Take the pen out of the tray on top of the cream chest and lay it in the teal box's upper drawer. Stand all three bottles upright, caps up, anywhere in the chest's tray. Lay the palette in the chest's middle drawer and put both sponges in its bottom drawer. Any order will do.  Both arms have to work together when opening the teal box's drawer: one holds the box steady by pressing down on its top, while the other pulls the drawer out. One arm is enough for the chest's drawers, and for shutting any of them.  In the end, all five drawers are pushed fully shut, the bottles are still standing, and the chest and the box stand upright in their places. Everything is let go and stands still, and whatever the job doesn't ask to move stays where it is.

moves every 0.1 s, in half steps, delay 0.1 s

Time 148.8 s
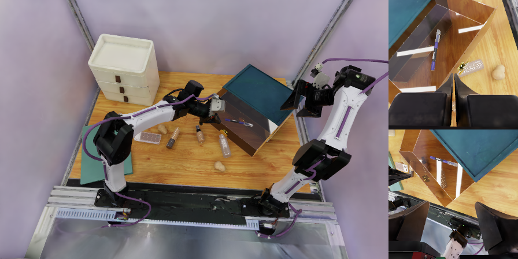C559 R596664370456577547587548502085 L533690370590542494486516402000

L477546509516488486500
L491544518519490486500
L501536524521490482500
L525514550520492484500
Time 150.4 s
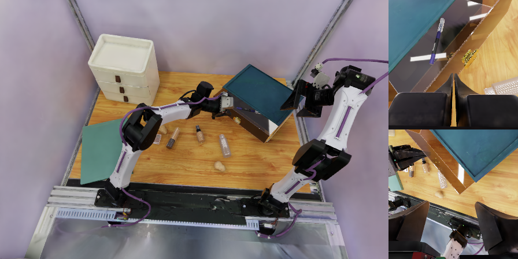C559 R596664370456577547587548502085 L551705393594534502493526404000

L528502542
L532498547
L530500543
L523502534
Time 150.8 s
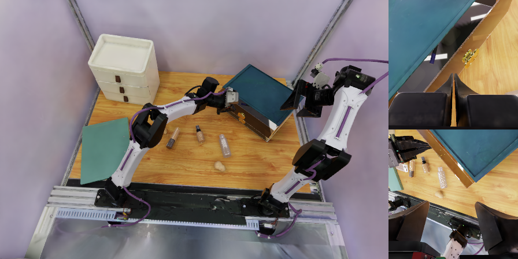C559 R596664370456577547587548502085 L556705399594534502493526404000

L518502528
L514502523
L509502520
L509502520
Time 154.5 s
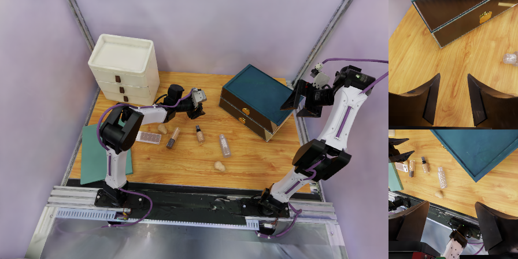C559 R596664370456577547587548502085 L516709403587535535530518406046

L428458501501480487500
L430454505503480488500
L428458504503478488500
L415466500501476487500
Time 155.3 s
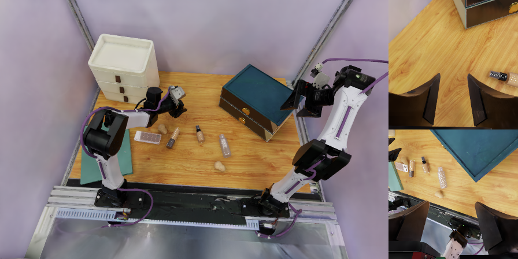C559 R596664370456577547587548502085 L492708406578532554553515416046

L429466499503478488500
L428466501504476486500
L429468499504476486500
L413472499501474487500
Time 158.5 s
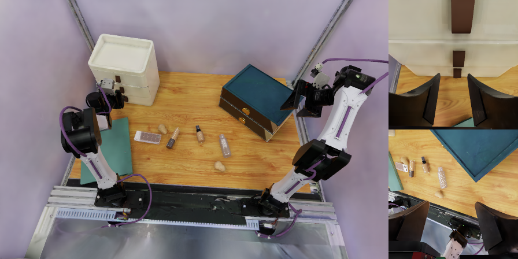C559 R596664370456577547587548502085 L409709422514522597599503485046

L509490520503504495500
L510492521503504495500
L511492519503504495500
L513492513502504497500
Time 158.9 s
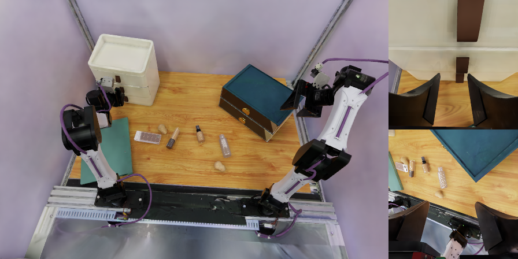C559 R596664370456577547587548502085 L408709425514521597599503485046

L515490510502504497500
L515486510503506495500
L515484507505506496500
L515484507505506496500
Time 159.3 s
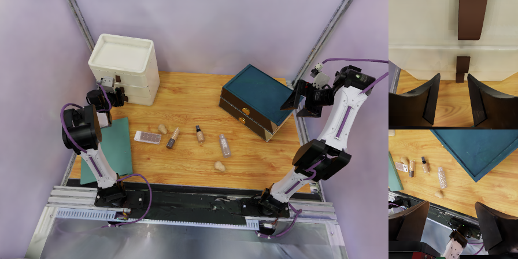C559 R596664370456577547587548502085 L408710425514522596599503485046

L515482507505504496500
L512482508505504496500
L512482508504504498500
L510482507506504499500
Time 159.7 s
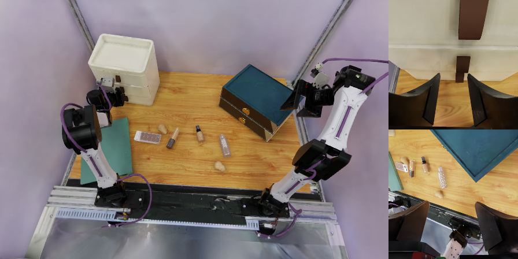C559 R596664370456577547587548502085 L408710425515522596599502485046

L510482507506504499500
L507484504506504499500
L503492499
L494506491
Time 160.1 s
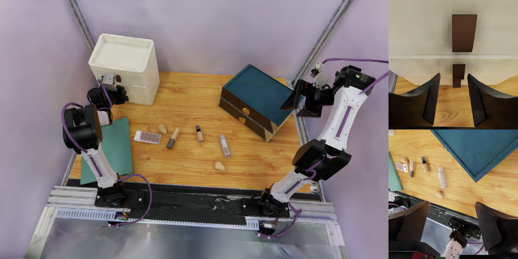C559 R596664370456577547587548502085 L411707428517519597598501482046

L492512490
L492512490
L497512491
L497512491
L497512491
L498512492
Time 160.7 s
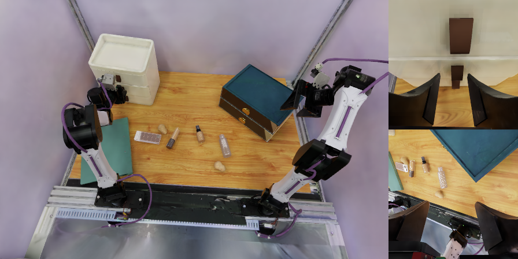C559 R596664370456577547587548502085 L411707427518518597598501481046

L497508493
L495504497
L497502498
hold
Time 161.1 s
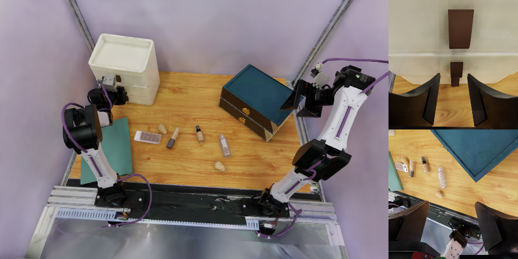C559 R596664370456577547587548502085 L411708427518520596598501482046

hold
hold
hold
hold
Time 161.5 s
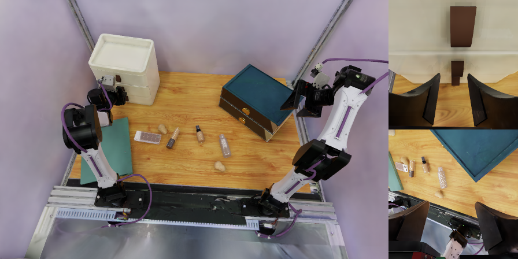C559 R596664370456577547587548502085 L411708426518520596598500482046

hold
L507498507501498503500
L516498513501496503500
L516498513
L512498510
L509498508502498501460
L503498507502498501460
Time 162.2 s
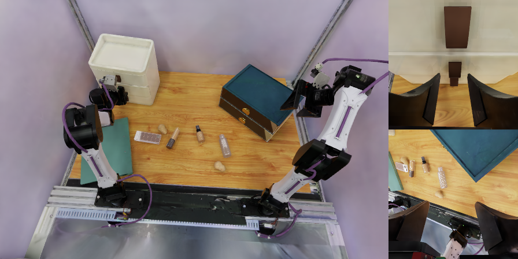C559 R596664370456577547587548502085 L412709427517521596599501483040

L503496507502498501466
L501496506502498501481
L500496507502498501481
L501498506502498501481
L496496476
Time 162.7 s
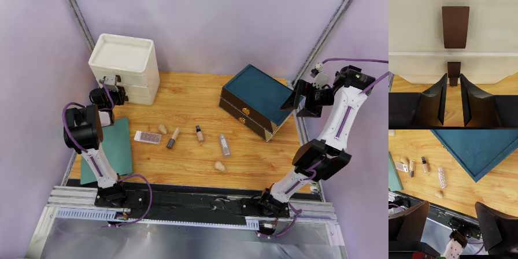C559 R596664370456577547587548502085 L412709427517521596599501483020

L491496447
L490498439
L489498424
L488496419
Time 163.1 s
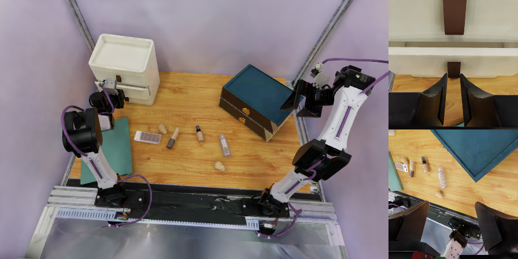C559 R596664370456577547587548502085 L412709421514521597599502485020

L488496426
L488496423
L488496430
L488496430
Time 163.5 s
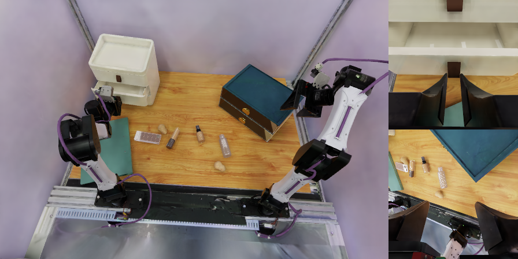C559 R596664370456577547587548502085 L411709410514521597599502485020

L492496450
L493494460
L492494464
L492494461
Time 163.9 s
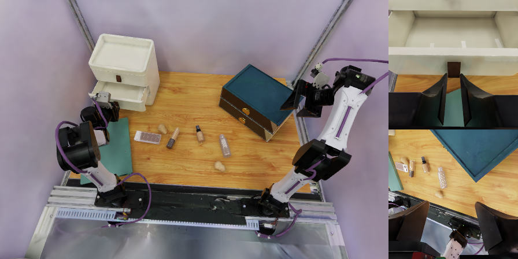C559 R596664370456577547587548502085 L409709402514521597599502485020

L492494464
L493494470
L493494474
L495494475
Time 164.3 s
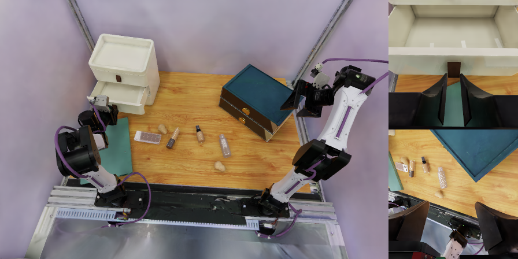C559 R596664370456577547587548502085 L409709398514521597599502485020

L495494475
L495494475
L496494481
L496494488
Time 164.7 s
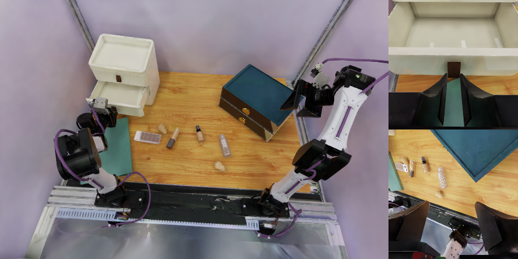C559 R596664370456577547587548502085 L408709395514521597599501485020

L497494493
L497494493
L497494493
L497494493
L499494494
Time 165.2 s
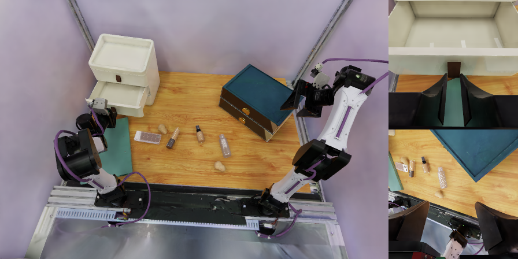C559 R596664370456577547587548502085 L408709394515521597599501485020

L500494496
L501494498
L502494501
L503494502
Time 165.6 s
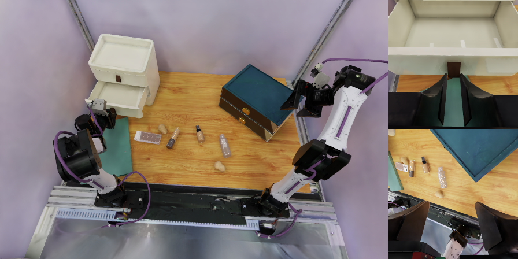C559 R596664370456577547587548502085 L408709394515521597599501484020

L503494502
L503494502
L503494502
L503494502
L502494501
L502494501
L502494501503502499525
L502494501502500501525
L502494501502502501523
L500508500
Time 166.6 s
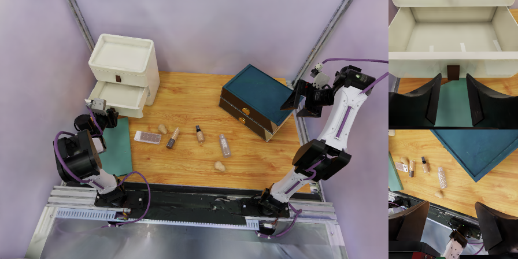C559 R596664370456577547587548502085 L408706394516517597599503483043

L499522497492498497500
L497526498491498496500
L497526498491498496500
L493524470491498496500
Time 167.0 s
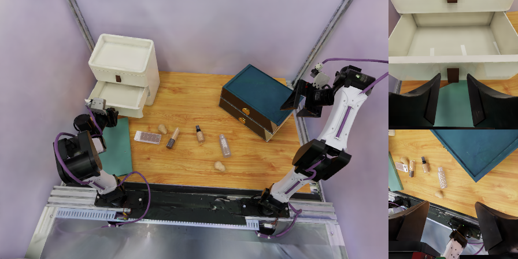C559 R596664370456577547587548502085 L408705394517516597598503483044

L489522443492498497500
L493480422485494505500
L504428417480494513500
L528422423470502524500
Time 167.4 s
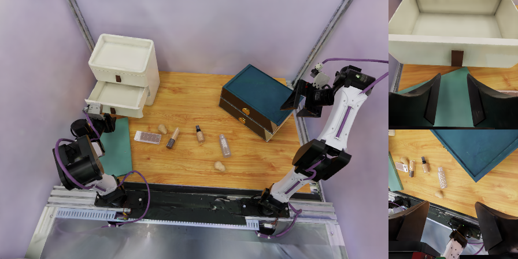C559 R596664370456577547587548502085 L406706387513521597599501487044

L540458423457506527500
L549534424438510522534
L555582419428514520534
L549584417430518524525
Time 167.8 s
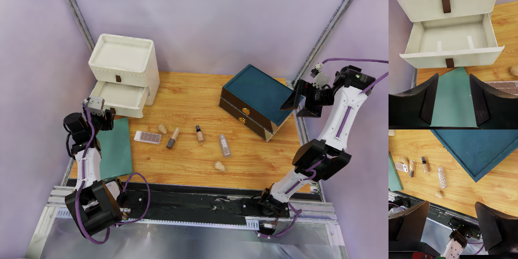C559 R596664370456577547587548502085 L412691378513530594597514482064

L545554419442522531500
L541530429451528535500
L539522432456532536500
L535522435458534535500
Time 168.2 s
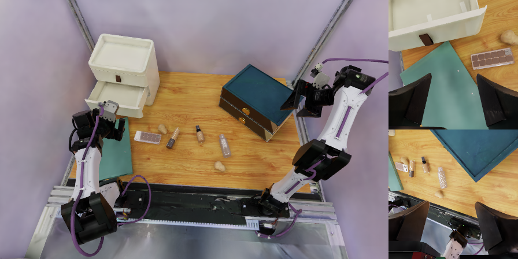C559 R596664370456577547587548502085 L420698369519556581593518466078

L532520435461536534500
L530518439464538534500
L527516444466542535500
L525516450468544534500
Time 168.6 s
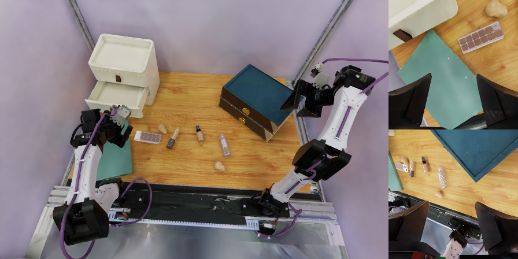C559 R596664370456577547587548502085 L426700362523571567582523447078

L525518454471544534500
L523518460472546532500
L523516465474546533500
L522514474474546533500
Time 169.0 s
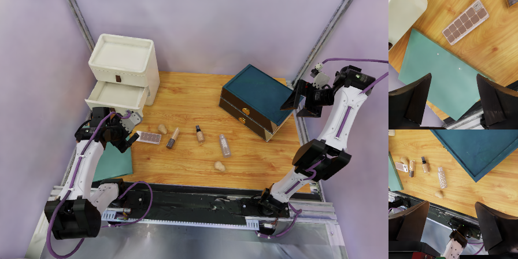C559 R596664370456577547587548502085 L432703356526582551565524428078

L521514478477546533500
L519516486477546533500
L517518492479546532500
L518522502479548532500
